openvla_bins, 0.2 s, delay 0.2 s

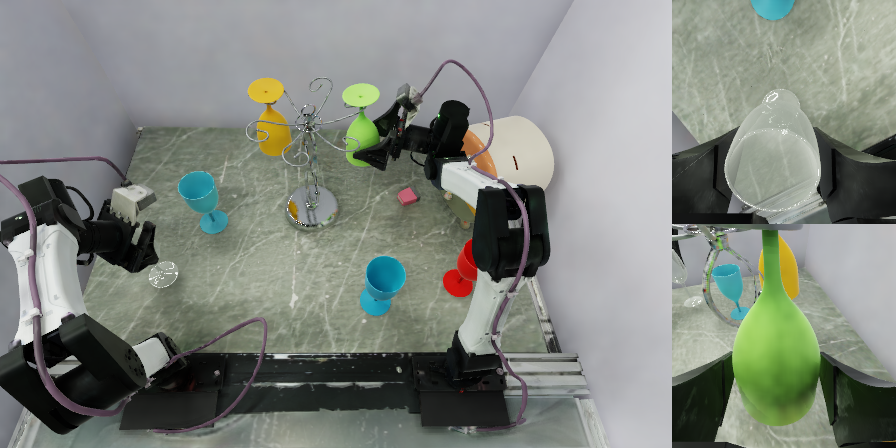R 62 -194 835, -97 -22 8, 23 -81 55, 80. L -410 53 760, 27 -1 96, 87 44 -24, 68. Camera 854, 4 -52 -86

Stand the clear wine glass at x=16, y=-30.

128 128 128 128 128 128 116 128 128 128 128 128 128 77
